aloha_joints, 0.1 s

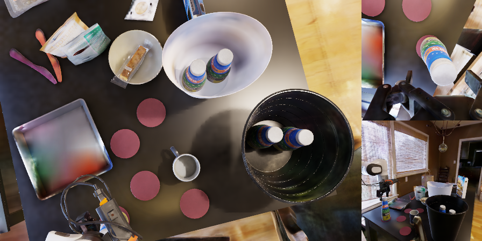R joints -1 -30 29 -163 19 134 -108, 306 144 204, 1 0 -100, -87 -50 -1, 84. Camera 519 -25 1153, 8 -3 -100, -2 -100 3
[-0.019, -0.523, 0.505, -2.843, 0.338, 2.341, -1.890, 1.00]

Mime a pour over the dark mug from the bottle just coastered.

[-0.014, -0.501, 0.453, -2.838, 0.368, 2.327, -1.951, 1.00]
